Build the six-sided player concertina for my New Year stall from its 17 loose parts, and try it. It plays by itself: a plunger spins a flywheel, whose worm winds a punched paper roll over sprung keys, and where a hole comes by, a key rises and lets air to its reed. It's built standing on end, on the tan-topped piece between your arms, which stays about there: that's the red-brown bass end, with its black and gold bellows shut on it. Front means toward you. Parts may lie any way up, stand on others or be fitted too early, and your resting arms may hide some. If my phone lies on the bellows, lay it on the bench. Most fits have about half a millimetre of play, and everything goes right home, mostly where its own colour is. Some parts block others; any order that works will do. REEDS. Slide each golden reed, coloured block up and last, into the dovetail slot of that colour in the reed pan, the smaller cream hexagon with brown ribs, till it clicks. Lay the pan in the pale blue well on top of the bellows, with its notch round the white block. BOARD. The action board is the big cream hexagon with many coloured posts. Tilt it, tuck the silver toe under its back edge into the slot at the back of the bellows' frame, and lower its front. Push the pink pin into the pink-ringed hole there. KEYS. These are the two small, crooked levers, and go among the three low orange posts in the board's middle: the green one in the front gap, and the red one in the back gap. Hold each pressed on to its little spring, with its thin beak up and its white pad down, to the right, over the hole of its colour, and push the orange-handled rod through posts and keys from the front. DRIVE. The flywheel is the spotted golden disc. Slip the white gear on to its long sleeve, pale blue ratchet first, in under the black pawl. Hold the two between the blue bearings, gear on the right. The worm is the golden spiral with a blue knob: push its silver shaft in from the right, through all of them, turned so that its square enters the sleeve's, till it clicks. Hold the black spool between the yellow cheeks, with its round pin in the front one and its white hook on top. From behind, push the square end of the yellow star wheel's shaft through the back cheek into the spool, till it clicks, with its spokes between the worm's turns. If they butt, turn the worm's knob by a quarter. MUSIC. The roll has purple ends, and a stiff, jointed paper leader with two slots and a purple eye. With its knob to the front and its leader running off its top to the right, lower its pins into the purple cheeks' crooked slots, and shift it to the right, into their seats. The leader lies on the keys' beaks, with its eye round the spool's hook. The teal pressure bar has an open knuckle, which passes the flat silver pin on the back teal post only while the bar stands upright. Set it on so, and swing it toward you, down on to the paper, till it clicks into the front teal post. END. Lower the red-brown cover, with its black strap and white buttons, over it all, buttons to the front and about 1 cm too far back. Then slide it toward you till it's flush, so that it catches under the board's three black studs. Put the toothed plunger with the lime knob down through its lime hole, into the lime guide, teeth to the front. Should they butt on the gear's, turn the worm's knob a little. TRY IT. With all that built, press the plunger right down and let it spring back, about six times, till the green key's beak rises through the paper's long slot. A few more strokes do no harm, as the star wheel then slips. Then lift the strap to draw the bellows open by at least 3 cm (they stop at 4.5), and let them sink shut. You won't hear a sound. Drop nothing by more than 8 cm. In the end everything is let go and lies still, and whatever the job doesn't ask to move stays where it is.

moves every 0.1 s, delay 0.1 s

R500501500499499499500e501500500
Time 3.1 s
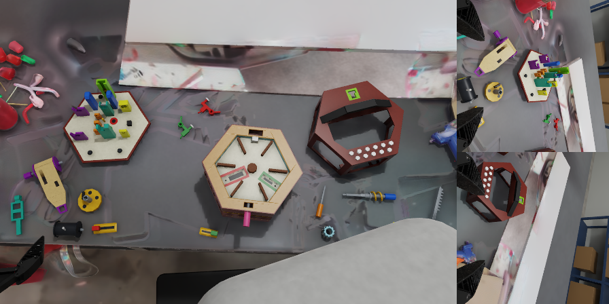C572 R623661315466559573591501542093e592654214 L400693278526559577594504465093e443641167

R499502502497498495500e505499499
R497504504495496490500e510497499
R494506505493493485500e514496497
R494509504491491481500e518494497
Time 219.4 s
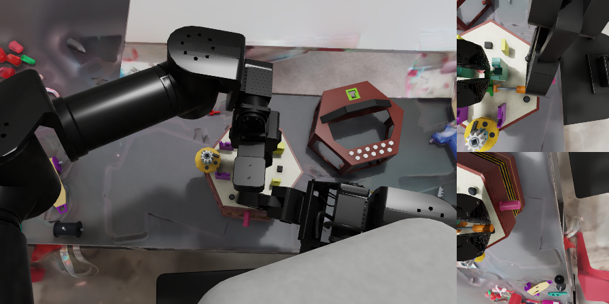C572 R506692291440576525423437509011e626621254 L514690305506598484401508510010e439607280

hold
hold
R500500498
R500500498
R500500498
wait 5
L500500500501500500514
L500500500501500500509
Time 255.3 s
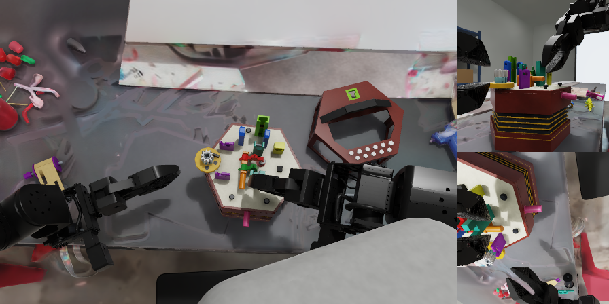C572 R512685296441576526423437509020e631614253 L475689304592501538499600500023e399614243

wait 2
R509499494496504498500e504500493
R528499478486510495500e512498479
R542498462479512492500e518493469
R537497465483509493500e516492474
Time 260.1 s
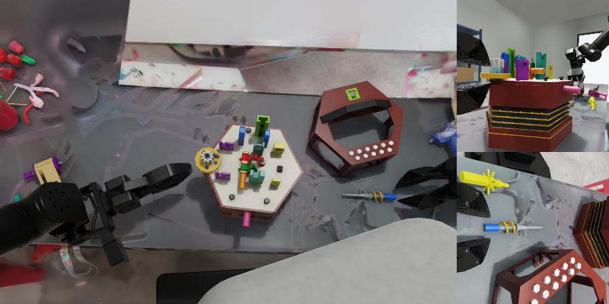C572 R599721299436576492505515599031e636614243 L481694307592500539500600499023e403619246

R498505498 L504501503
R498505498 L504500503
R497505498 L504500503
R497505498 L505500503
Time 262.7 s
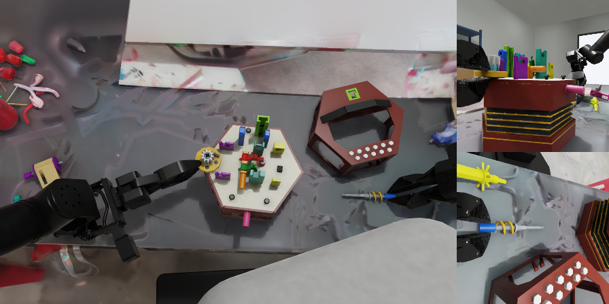C572 R596725298436576491505515599013e634616244 L486695309592500540500600499009e406621248

R500484501
R499486501
R499492502
R499497502
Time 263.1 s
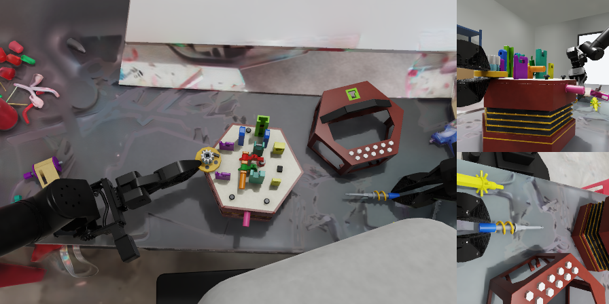C572 R596721298436576491505516599013e636613243 L486695309592500540500600499009e406621248

R499499502
R499499502
R499499501
hold
R498497502e501498500
R496492505502501500490e504494498
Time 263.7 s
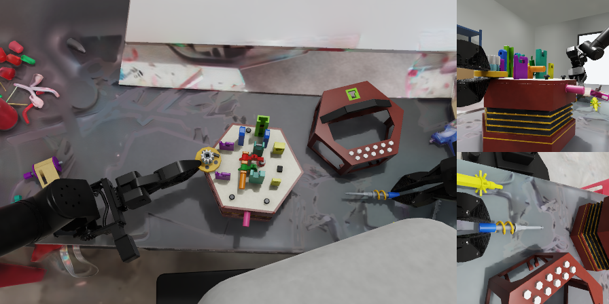C572 R596720298436576491505515599013e637612242 L486695309592500540500600499009e406621248

R493485510504501500490e507488495
R489477512505501500490e510483493
R484469515507502500490e512478491
R480463513508502500490e513474488
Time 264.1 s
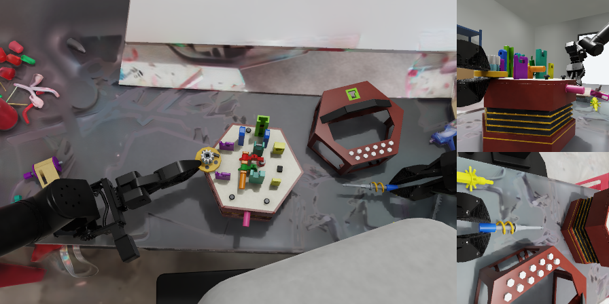C572 R592713302436577497508510599013e640607240 L486695309592500540500600499009e406621248

R476459510508501500490e512472487
R474456506508500500490e511470486
R472455502509500500490e510469484
R472457496508500500490e509470482
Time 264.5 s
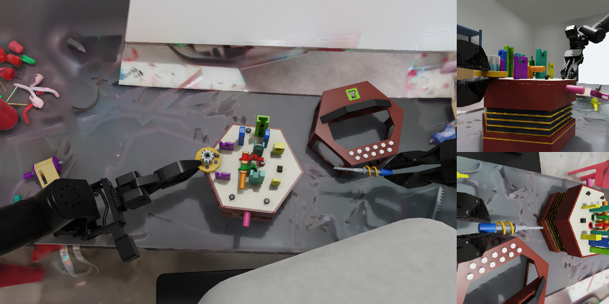C572 R583697306436576508510498599013e645596235 L486695309592500540500600499009e406621248

R472460490507500499490e507471482
R474463488506500499490e505473482
R476467486505499499490e503477483
R480474487505499499490e502480486
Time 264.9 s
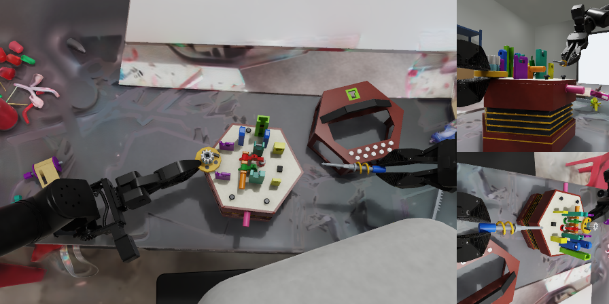C572 R573682302437576516511488599013e648585228 L486695309592500540500600499009e406621248

R485480490504500499490e501485489
R491490491e500491493
R496495496e500496497
hold
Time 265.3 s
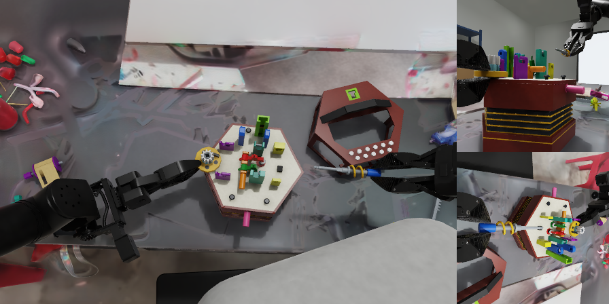C572 R568675299438576519511484598013e648579225 L486695309592500540500600499009e406621248

hold
hold
hold
R493507511503500499490e499511508
R475519539511500498490e496534527
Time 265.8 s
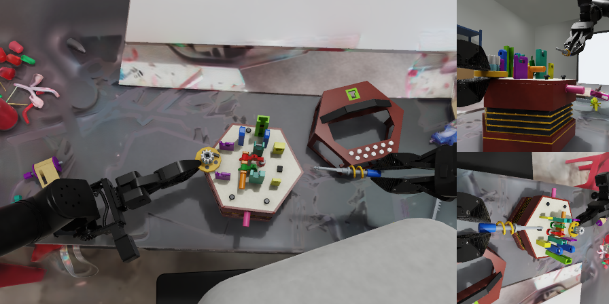C572 R568675300438576520511483598013e648581226 L486695309592500540500600499009e406621248

R455523559517500499490e490551542
R457516549514500500490e488543537
R478507522506500501490e493521517
R496502505
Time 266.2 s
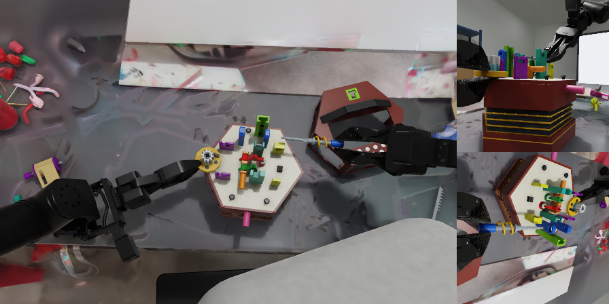C572 R554682317439571534511465593013e645594237 L486695309592500540500600499009e406621248

hold
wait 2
R498501500
R497501501
R496501500
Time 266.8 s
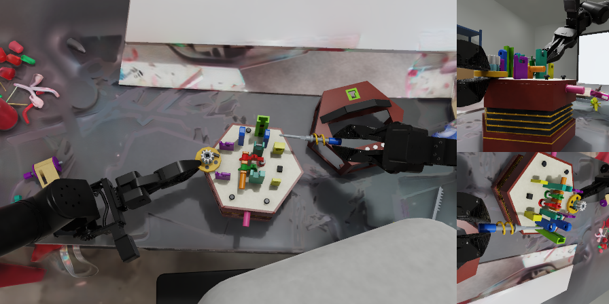C572 R553682318439571535512465593013e644596238 L486695309592500540500600499009e406621248

R497500500
hold
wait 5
L499487501501500502493
L498474501501500503493
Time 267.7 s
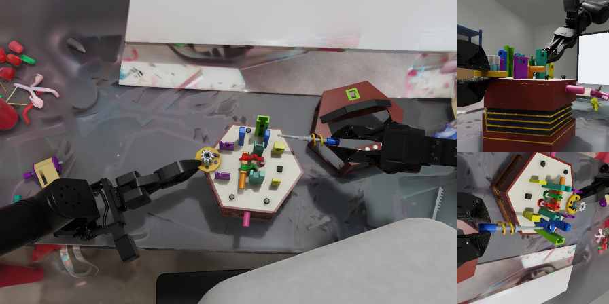C572 R552682318439571535512465593013e644596238 L486695309592501540500600499009e404619247

L494464503503500509493
L491463505504500515493
L488459506504500516493
L489459506505501516493
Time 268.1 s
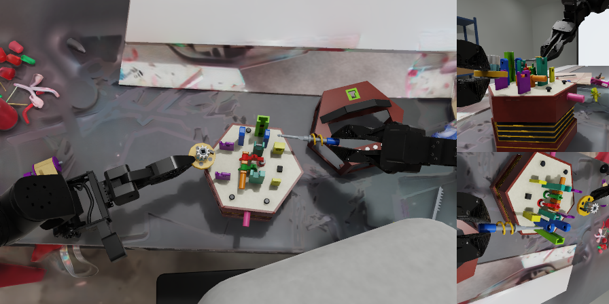C572 R552682318439571535512465593013e644596238 L482685309590517540482598499009e394607240

L490460506505501517493
L491461506505500517493
L491460506505500517493
L491460505505501517493
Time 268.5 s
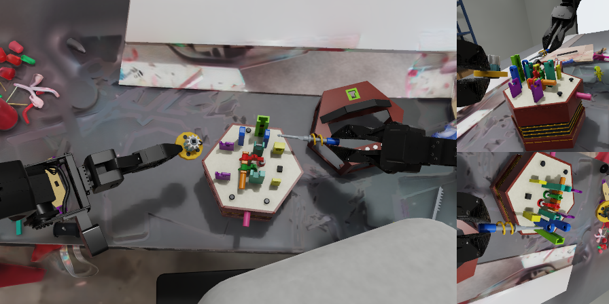C572 R552682318439571535512465593013e644596238 L477672310583539540457590502009e386594229

L494460507505501517493
L497460508505501516493
L509465508505501516493
L517473508505501517493
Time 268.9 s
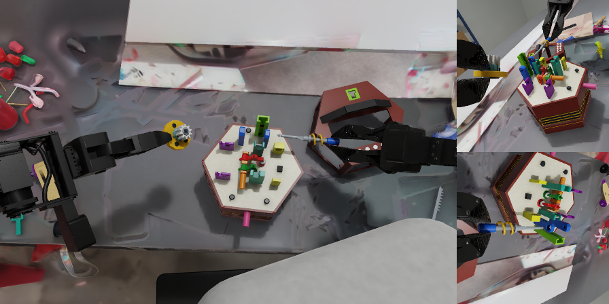C572 R552682318439571535512465593013e644596238 L474660312570558541434575505009e384587223

L530486506505502517493
L535496506505501517493
L539503502504502516493
L538506501503502516493
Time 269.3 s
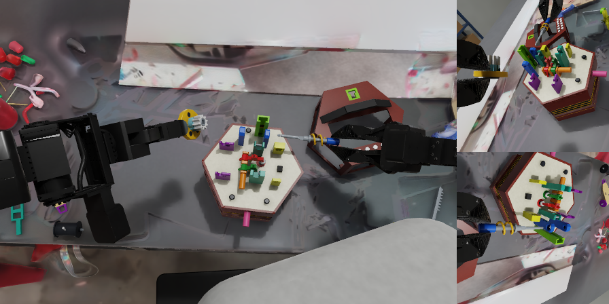C572 R552682318439571535512465593013e644596238 L482658315552573544416555507009e387588232

L537509502503502517493e526517550
L537510502504502517493e533520552
L538510502504502516493
L536511502503502516493
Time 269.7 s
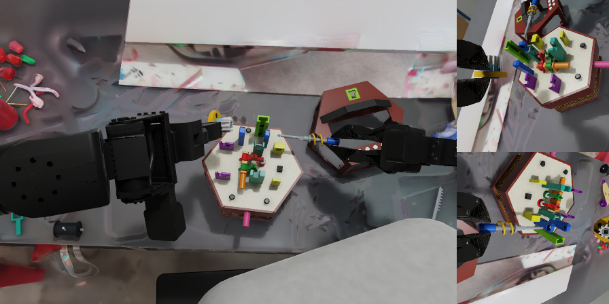C572 R552682318439571535512465593013e644596238 L495662317531583547405530509009e396593252

L524507501502502510493
L520505502502501508493
L516506505502500510493
L521506502502501509493
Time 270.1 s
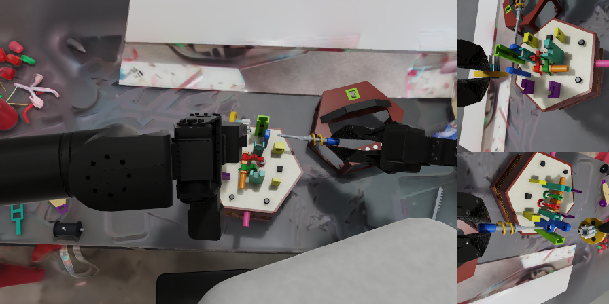C572 R552682318439571535512465593013e644596238 L503666317517586548401514510009e409596266

L515504503502501507493
L511506503501501504493
L507506504501500503493
L504506503
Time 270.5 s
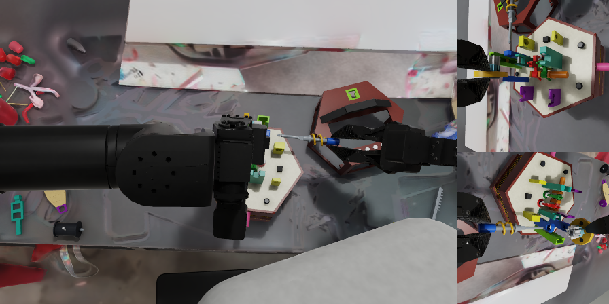C572 R552682318439571535512465593013e644596238 L508669318510587549401505511009e418598272

L504505502501500502493
L503505502
L504505502501500502493
L503505502
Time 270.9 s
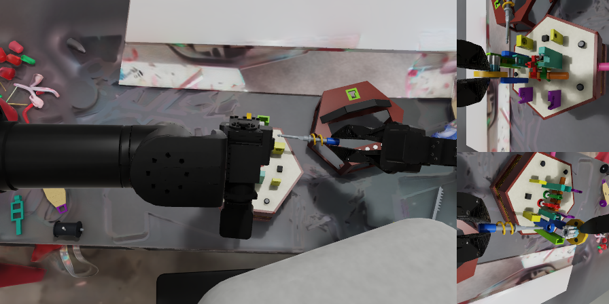C572 R552682318439571535512465593013e644596238 L509671319507587549401502511009e420599274

L504504502
L502503502
L502501502
hold
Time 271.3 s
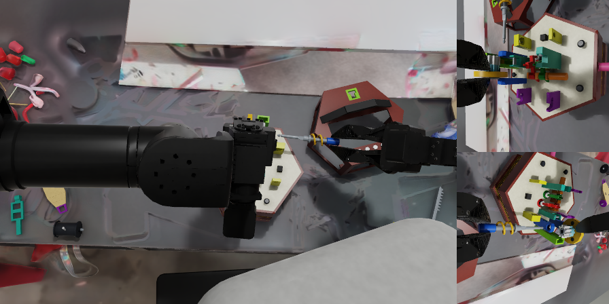C572 R552682318439571535512465593013e644596238 L510672319506587549401501511009e422599275

L501499501
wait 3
R500500500500499499490
hold
R497500501
R496500501
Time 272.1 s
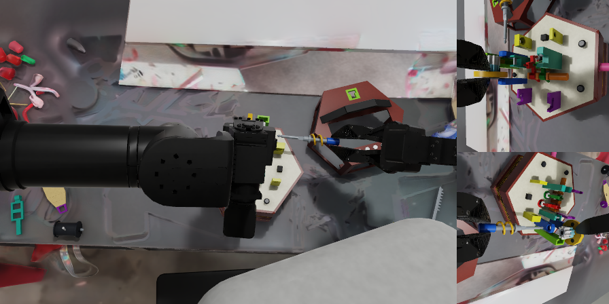C572 R552683318439572534511465593013e644596239 L510672319506587550401501511009e422599275

R495500501
R497499501
R497499501
R497499501
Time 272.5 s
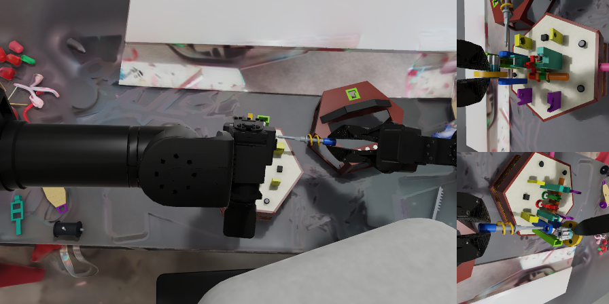C572 R551683318439572534510465593013e643597239 L510672319506587550401501511009e422599275

R495499501
R497499501
R497499502
R497499502
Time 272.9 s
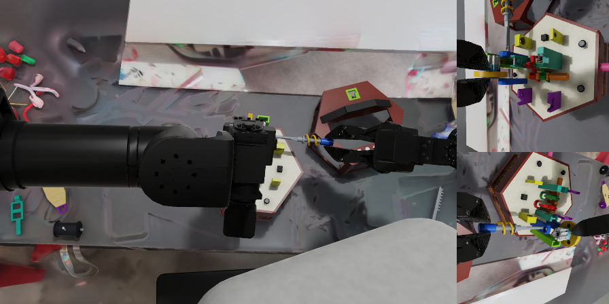C572 R549683318439572534510465593013e643598240 L510672319506587550401501511009e422599275

R496499502
R496499502
R496499502
R496499502
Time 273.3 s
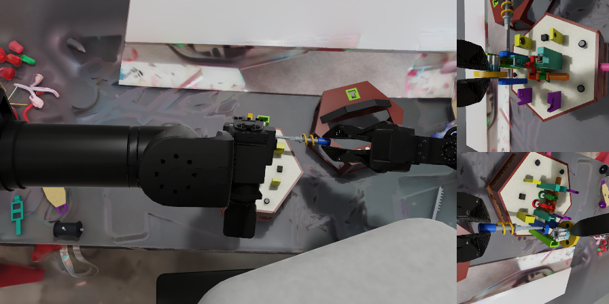C572 R548683318439572534510465593013e643598241 L510672319506587550401501511009e422599275

R498499501
R499498501
hold
hold
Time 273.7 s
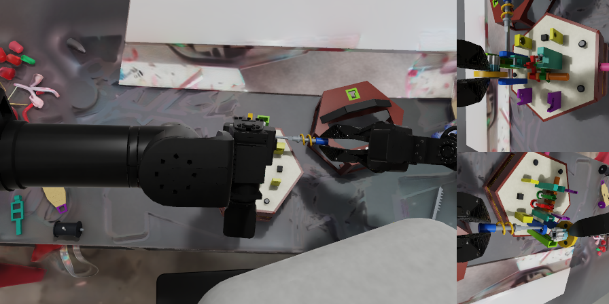C572 R547683318439572534510465593013e642599241 L510672319506587550401501511009e422599275

hold
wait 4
L501500500499500501493
L502501500
hold
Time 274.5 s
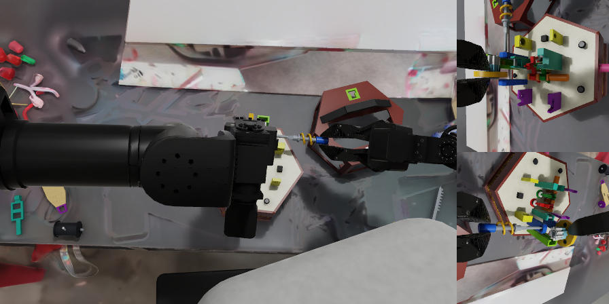C572 R547682318439572534510465593013e642599241 L511672319506587549401501511009e422599275

hold
hold
hold
hold
hold
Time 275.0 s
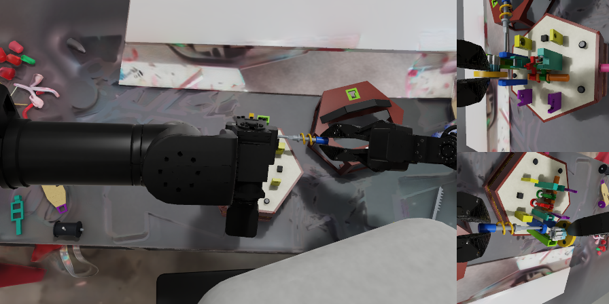C572 R547682318439572534510465593014e642599241 L511672319506587549401500511009e423599275

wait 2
L500501500500499500493
L500502500
L500503500
L499504500
L499504500
L499505500
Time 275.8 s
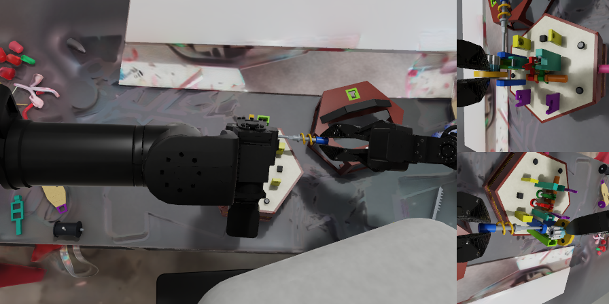C572 R547682318439572534510465593014e642599241 L511673319506587549401501510009e423600275

L499504501
L499503500
hold
hold
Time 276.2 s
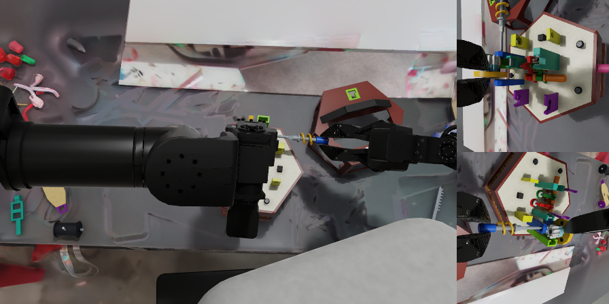C572 R547682318439572534510465593014e642599241 L511674319505587549401500510009e423600275

hold
L500505501
L500507500
L500508500
L500505500
L500504500
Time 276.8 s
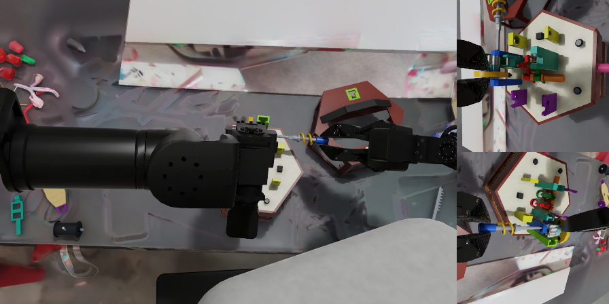C572 R547682318439572534510465593014e642599241 L511677319505587549401500510009e423601275

L500504500
L500506500
L500506500
L500504500
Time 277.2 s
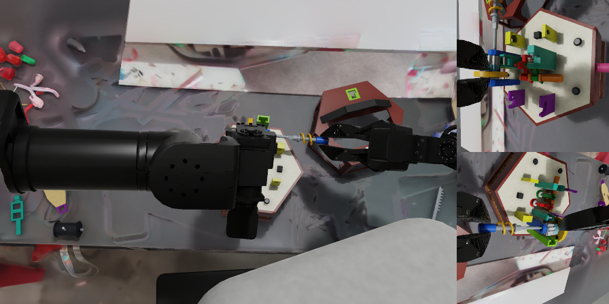C572 R547682318439572534510465593014e642599241 L511678319505587549401500510009e424602275

hold
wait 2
R499500500
R498500501
R496500501
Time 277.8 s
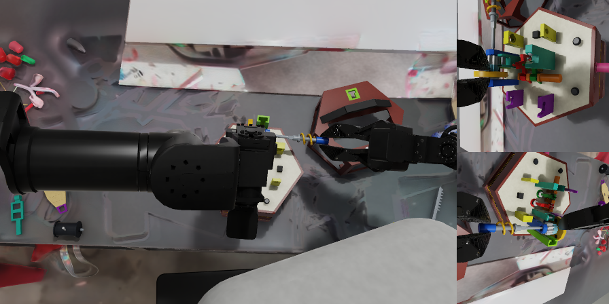C572 R547683318439572534510465593014e642599241 L511679319505587549401500510009e424602275

R495500501
R496500500
R496499501
R496499501
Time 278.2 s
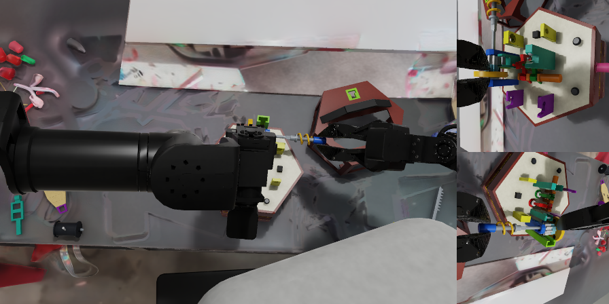C572 R546683318439572534510465593014e642599242 L511679319505587549401500510009e424602275

R496499501
R496500501
R495500501
R496500500
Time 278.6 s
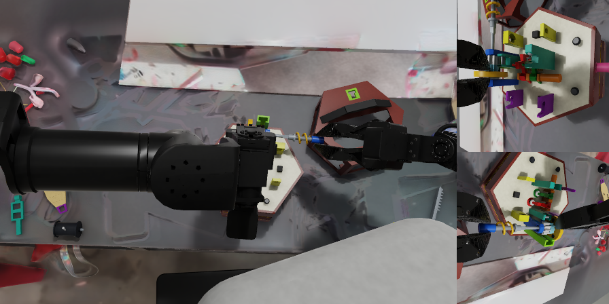C572 R545683319439572534510465593014e641600243 L511679319505587549401500510009e424602275

R498500500
hold
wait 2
R496500500
R494500501
